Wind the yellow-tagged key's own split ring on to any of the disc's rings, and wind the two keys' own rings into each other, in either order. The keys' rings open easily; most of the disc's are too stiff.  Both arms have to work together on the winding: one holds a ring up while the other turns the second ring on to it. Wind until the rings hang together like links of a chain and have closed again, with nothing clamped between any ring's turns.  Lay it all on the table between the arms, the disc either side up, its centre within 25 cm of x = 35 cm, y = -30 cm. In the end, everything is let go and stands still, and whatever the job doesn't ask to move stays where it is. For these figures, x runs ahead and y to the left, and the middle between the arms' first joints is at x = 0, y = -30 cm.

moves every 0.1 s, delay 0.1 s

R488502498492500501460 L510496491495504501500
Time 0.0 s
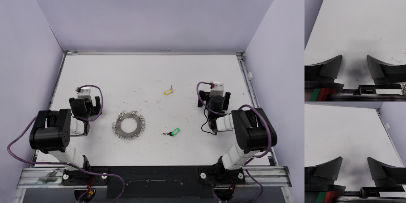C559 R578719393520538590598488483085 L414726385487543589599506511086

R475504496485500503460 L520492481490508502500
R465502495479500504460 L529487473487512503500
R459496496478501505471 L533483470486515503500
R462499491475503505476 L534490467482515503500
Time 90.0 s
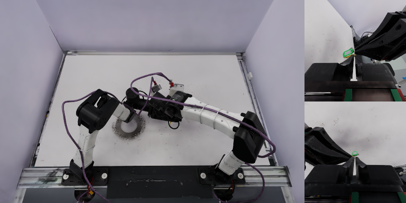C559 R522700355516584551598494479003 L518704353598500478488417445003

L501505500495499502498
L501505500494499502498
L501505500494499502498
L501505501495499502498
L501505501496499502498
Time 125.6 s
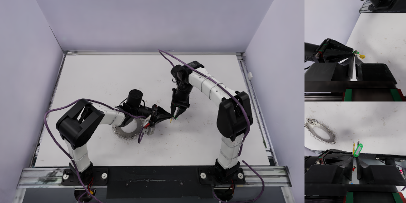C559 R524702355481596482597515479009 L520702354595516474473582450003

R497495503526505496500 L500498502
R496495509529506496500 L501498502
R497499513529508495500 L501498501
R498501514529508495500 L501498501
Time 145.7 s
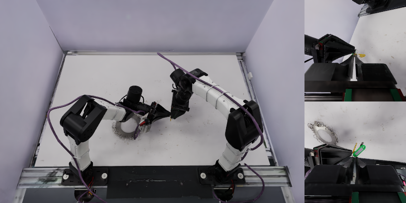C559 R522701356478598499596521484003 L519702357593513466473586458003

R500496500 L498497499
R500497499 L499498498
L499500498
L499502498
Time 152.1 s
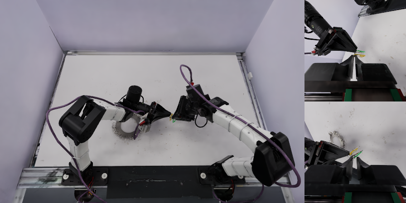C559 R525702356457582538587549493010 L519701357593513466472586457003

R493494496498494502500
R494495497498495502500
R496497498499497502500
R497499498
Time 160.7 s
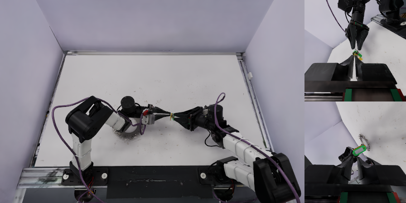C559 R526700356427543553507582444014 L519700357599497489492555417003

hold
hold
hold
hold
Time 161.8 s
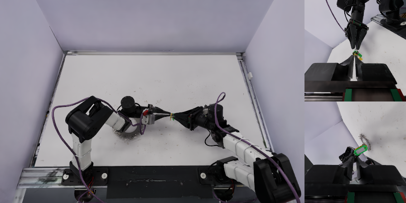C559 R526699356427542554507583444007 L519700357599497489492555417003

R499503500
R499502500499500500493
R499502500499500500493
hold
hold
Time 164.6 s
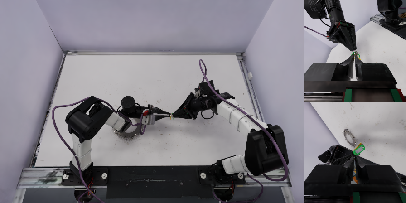C559 R525699358433572521560568458002 L519701356599498488491555417003

R500499497 L500497503
R500499497 L500497504
R500499497 L500497504
R500499498 L500497504
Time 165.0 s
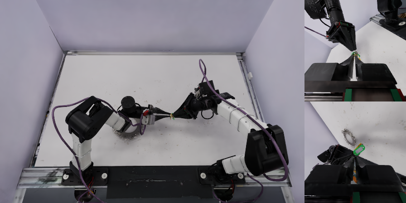C559 R525699358433572521561568459002 L519701356599498488491554417003

R500499498 L500497504
L500498504
L499498504
L499499504
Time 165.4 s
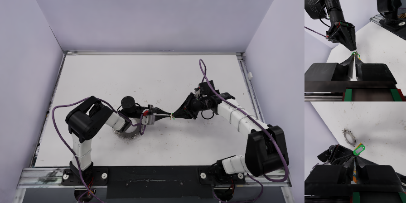C559 R525699357433572521561568459002 L519701356599497487491555417003

R500501498 L500499504
L500499503
R500501499 L500499503
L499499503
L499499503
L500499502
L500500502
L500499502
L500499502
L500499502
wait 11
R500501500499494497499
R500501500498487494499
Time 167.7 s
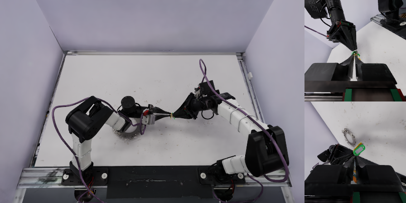C559 R524699357433571520561568459002 L519700357599497488492555417003

R500501501498481492499
R500501500499478491499
R501502498500476491499 L499501497
R501502496501475490499 L500501496
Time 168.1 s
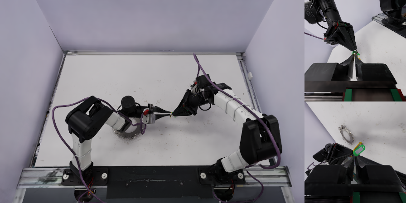C559 R524698359436576508570563466002 L519700358599497490493555417003

R501501497501475490499 L500501496
R502501497501475490499 L500501497
R502500498501475490499 L500501497
R502500498501475491499 L500501497
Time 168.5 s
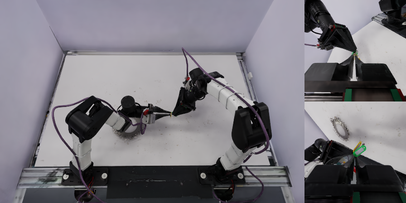C559 R523699358444582491582554484002 L519700358599497490493555417003

R502500499501475491499 L500501498
R503500499501475491499 L500501498
R502500499501475491499
R502500499501475491499
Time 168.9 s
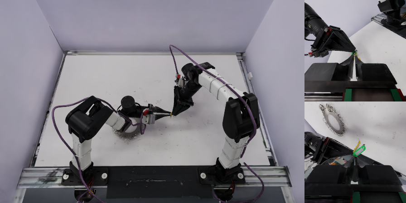C559 R523698359453586479588548500002 L519700357599497489493555417003

R503501499501482493499
R503501499501489496499
R503501499501494498499
R503501501501496499499
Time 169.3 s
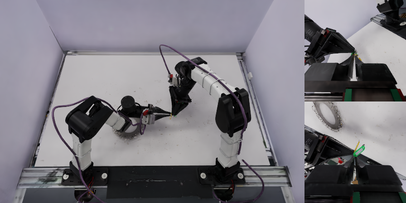C559 R522698358462588472589543515002 L519700357599497488492555417003

R503501501501497498499
R503501502501498498499
R503501502
R503501502
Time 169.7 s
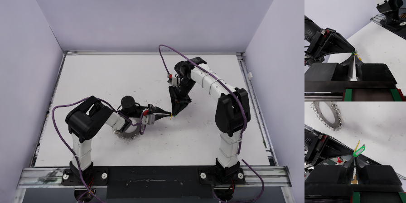C559 R523698358463588472589543516002 L519700357599497488492556417003

R502501502
R502501502
R501501502
R501501501
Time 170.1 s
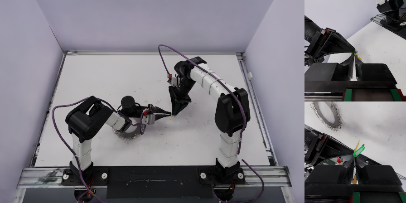C559 R523698358463588472589543517002 L519700357599497488492556417003

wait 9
R501501501500500500514
R501501501500500500508
R501501500500500500506
hold
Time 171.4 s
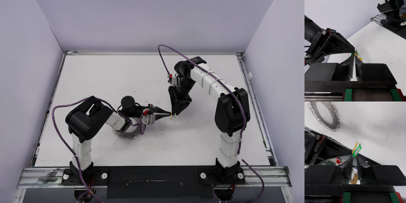C559 R524699359465590473590540518010 L519700357599497488492555417003

R498499499
R497499499
R498499499
R498498498506503504500
R498498496512506505500
R498496496518509506500
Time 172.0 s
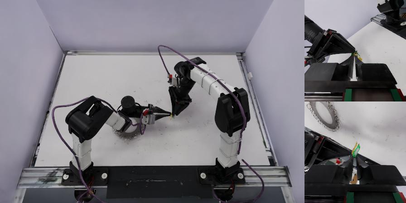C559 R524701358465590473590540518008 L519700357599497488492555417003

R496487501524511508500
R494484507528512508500
R493488509528512507500
R493492510527513506500
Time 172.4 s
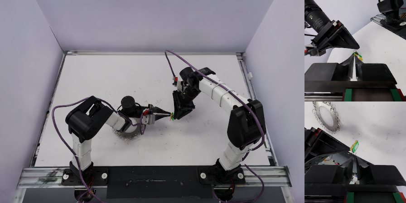C559 R525700354459591491589542517008 L519700357599497488492555417003

R493494512527513506500
R493492513527514507500
R493490514528514508500
R492488515529514508500
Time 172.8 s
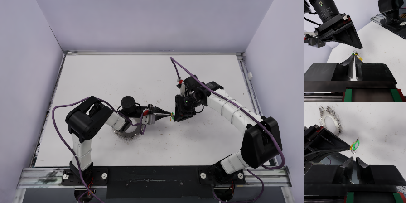C559 R526701352456588516589542517008 L519700357599497488492555417003

R492488516529515508500
R492487517529515508500
R493486518529515509500
R494485519523513508500
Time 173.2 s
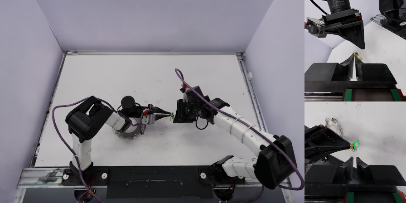C559 R525702350455581538589541519008 L519700357599497488492555417003

R494483520517510507500
R494483520512508505500
R495486516509506504500
R496489512507505503500
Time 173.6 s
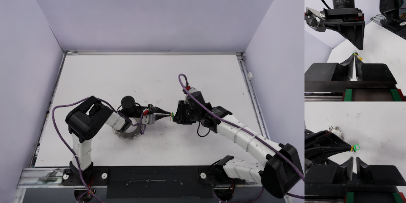C559 R525701353455575548589542518008 L519700357599497488492555417003

R496489510506504503500
R496491508505503503500
R497493505504502502500
R498495503502501502500
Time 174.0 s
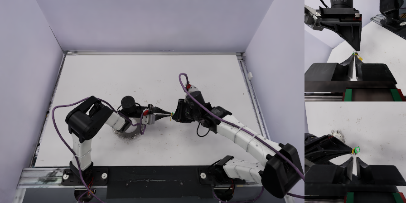C559 R524699355456573552589542517008 L519700357599497488492555417003

R500497500
hold
hold
R501502499
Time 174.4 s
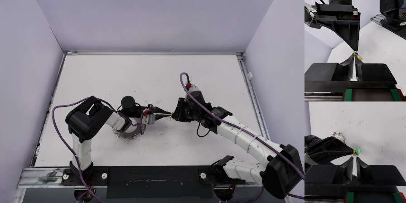C559 R524697356455571554589543517008 L519700357599497488492555417003

R501502499
R501502499
R501502499
R501502499
R501502499
R500502498
R500502498
R500502498
R501502499
R500502499
hold
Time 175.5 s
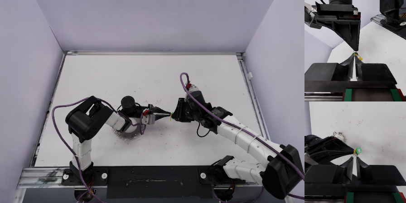C559 R523697355454571554588544517008 L519700357599497488492555417003

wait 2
R501501501496500505505
R502501501491500511505
R503501502488499516500
R500500500486498519500
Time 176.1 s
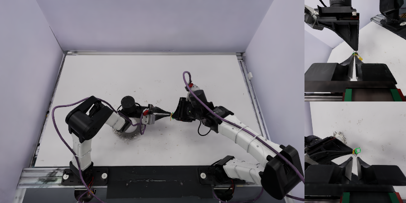C559 R525698356452571551587548514012 L519700357599497488492555417003

R496498499486497522500
R493496498486496523500
R492495499487496524500
R492493499487496525500
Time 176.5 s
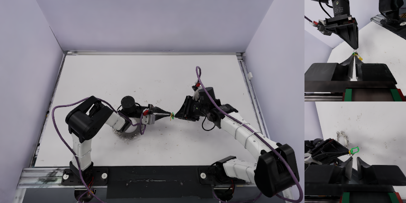C559 R528700357441570541577563503012 L519700357599497488492555417003

R492493499487496525500
R492492499488496525500
R492492499488496525500
R493492499488496525500
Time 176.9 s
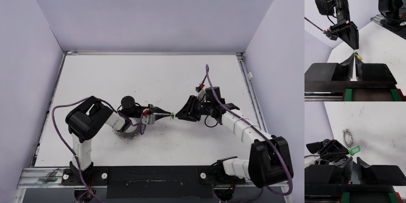C559 R528702357428561532562578492012 L519700357599497488492555417003

R494491500488496525500
R494491500488496525500
R495491499488497525500
R495491498488497525500
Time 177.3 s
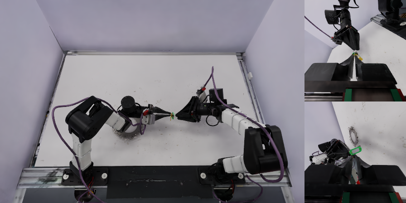C559 R528703358416549524545587479012 L519700357599497488492555417003

R496490498489497525500
R496489499489497526500
R497488500493497520500
R497486500498496514500
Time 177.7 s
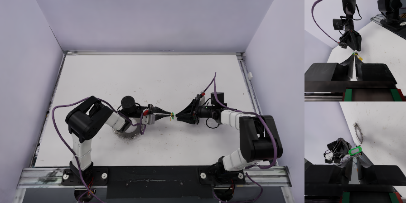C559 R528705357408534519526590465012 L519700357599497488492555417003

R497484501502496508500
R498486500503497506500
R499489500502498504500
R499490500503498504500
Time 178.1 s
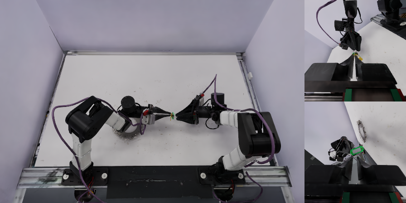C559 R527703358406528518520591464012 L519700357599497488492555417003

R499493500502498503500
R500495500
R500497500
hold
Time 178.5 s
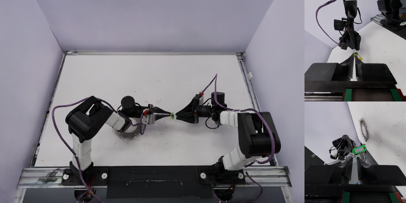C559 R527701357404524516518592466012 L519700357599497488492555417003

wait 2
R499499502
R499499503
R498498503
R498498504
R497499504
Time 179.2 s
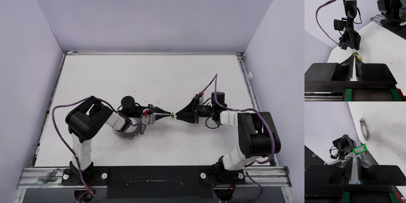C559 R527701357404524516517592465012 L519700357599497488492555417003

R497499504
R496500504
R495501503
R495502503
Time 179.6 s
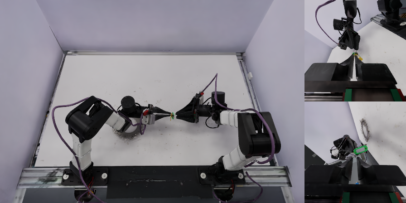C559 R527700358404524517517592465012 L519700357599497488492555417003

R494503502
R494504501
R495504501
R496505501
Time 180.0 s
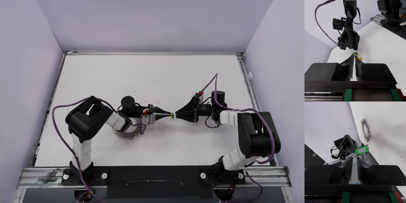C559 R527700359404523517516593466012 L519700357599497488492555417003

R496506501
R496506501
R497505501
R498504502
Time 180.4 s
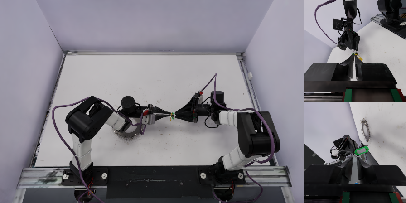C559 R526701358404524516517592466012 L519700357599497488492555417003

R499502502
hold
hold
hold
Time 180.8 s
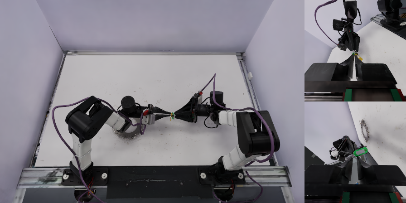C559 R526701359405525517518592466012 L519700357599497488492555417003

hold
R500499500500500500488
R500499500500500500488
R500499500500500500494
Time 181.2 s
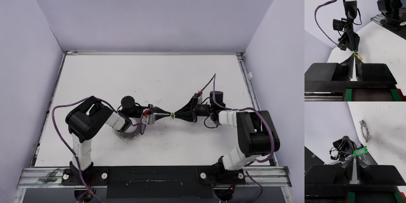C559 R526701359405525517518592466005 L519700357599497488492555417003

hold
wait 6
R500499499504501494499 L499501500503501500498
R500498499508502488499 L499501500507503501498
R500498498512503482499 L499502500510505501498
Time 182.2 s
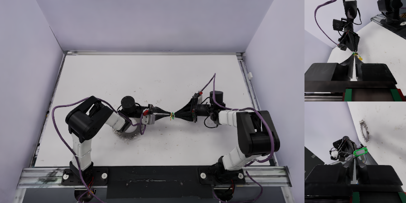C559 R526701359405526518519592466002 L519700357599497488492556418003

R501498497514503479499 L499502500511506501498
R501500497514503478499 L500503499510507502498
R501501497514503478499 L501504500510508503498
R502502498514503478499 L502505501509508503498
